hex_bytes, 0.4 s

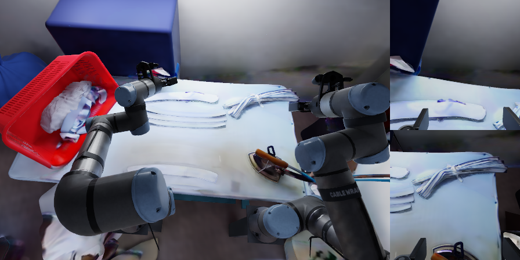R 420 655 440, 1 88 48, 100 0 -2, 88. L -112 766 670, 39 56 73, 90 -40 -18, 87. Camera 1072, 2 88 47, 100 -2 0

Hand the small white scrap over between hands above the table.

8008008008008008000004D7B4D9495D282373C016
